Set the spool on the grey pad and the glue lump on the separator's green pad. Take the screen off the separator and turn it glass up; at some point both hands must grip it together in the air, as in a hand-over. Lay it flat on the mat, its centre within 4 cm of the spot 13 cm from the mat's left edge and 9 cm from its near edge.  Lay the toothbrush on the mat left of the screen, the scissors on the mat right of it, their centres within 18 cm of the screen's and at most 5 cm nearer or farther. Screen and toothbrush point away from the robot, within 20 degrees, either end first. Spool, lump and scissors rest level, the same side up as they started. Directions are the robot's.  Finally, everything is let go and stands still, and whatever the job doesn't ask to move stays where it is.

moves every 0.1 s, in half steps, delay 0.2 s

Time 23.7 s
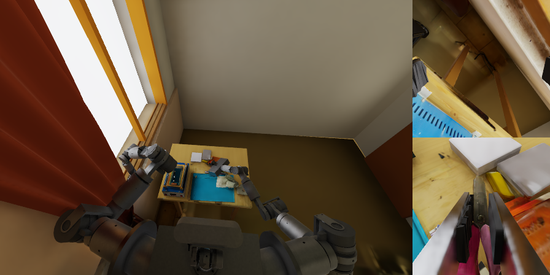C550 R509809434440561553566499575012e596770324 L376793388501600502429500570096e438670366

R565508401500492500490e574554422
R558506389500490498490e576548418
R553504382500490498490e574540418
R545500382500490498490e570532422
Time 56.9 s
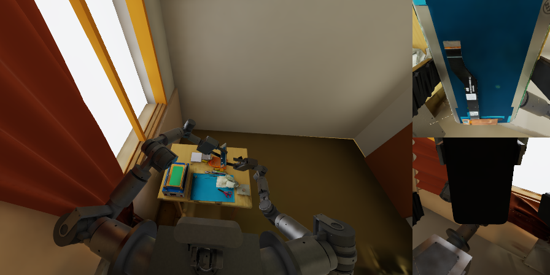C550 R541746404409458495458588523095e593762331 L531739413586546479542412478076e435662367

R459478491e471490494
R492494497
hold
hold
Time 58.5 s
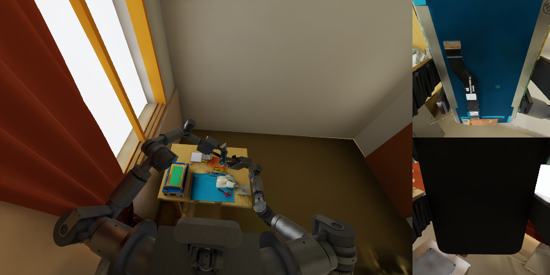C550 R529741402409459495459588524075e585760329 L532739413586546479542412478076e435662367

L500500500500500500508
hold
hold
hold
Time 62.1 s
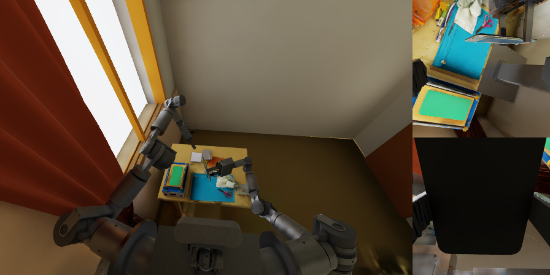C550 R501756382407508465507600503075e580757330 L479721418543584468529454416096e436657363

R470600444500490428490e486490503
R485600455504496427490e486492503
R502600468508502427490e486492503
R517596483515508431490e488494503
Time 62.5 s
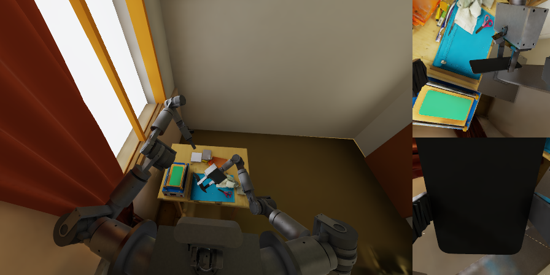C550 R492777369427552456557582503075e577755330 L479721418543584468529454416096e436657363

R528586496519510434490e490494503
R535576509523514440490e492492505
R538564519526516448490e494496504
R540552525527514454490e494494504
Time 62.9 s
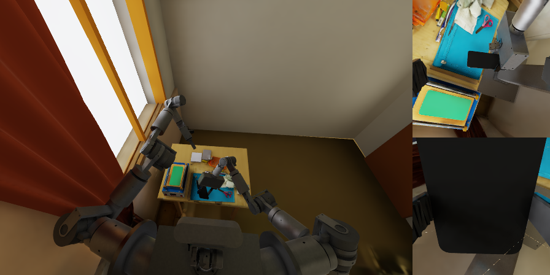C550 R497797366461587468591542504075e574754331 L479721418543584468529454416096e436657363

R538538529527514460490e494494504
R534526529524514468490e496496504
R528518526520510476490e498498504
R522510520517506485490e500498502
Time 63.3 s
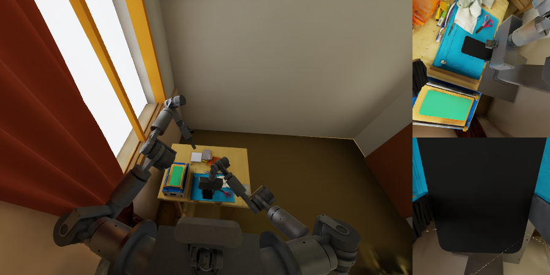C550 R505807372490599490599510497075e573753331 L479721418543584468529454416096e436657363

R511504513509504491490e500500502
R504502504e498498502
hold
hold
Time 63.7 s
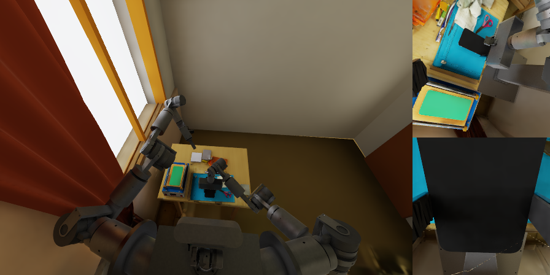C550 R509809376500600499600500493075e573752332 L479721418543584468529454416096e436657363

hold
hold
hold
hold
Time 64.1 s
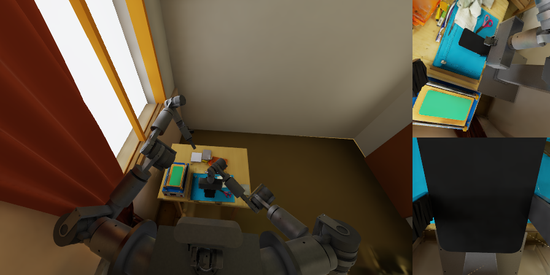C550 R509809375500600500600500493075e573752332 L479721418543584468529454416096e436657363

hold
hold
hold
hold
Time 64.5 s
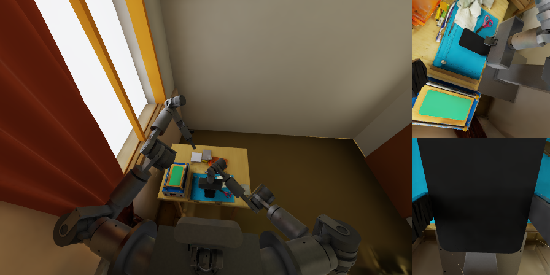C550 R509809376500600500600500493075e573752332 L479721418543584468529454416096e436657363

hold
hold
hold
hold
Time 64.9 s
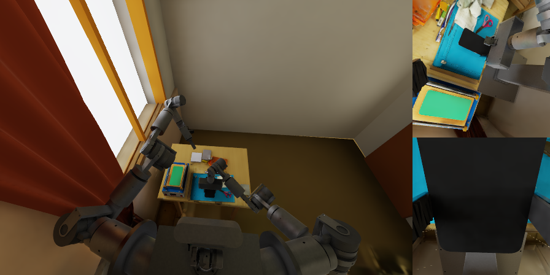C550 R509809375500600500600500493075e573752332 L479721418543584468529454416096e436657363

hold
hold
hold
hold
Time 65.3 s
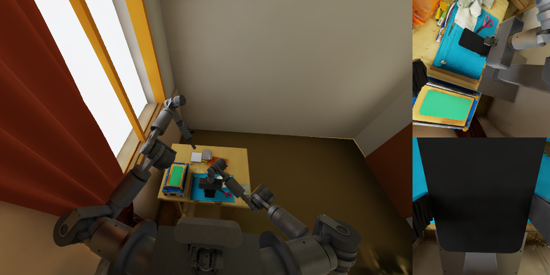C550 R509809375500600500600500493075e573752332 L479721418543584468529454416096e436657363

hold
hold
hold
hold
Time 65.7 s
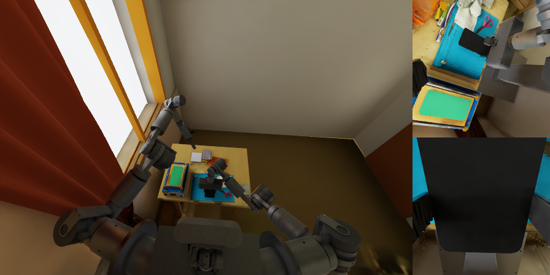C550 R509809375500600500600500493075e573752332 L479721418543584468529454416096e436657363

hold
hold
hold
hold
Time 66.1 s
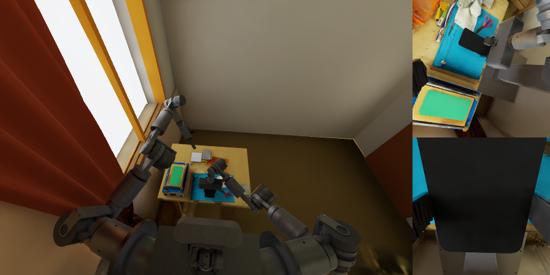C550 R509809375500600500600500493075e573752332 L479721418543584468529454416096e436657363

hold
hold
hold
hold
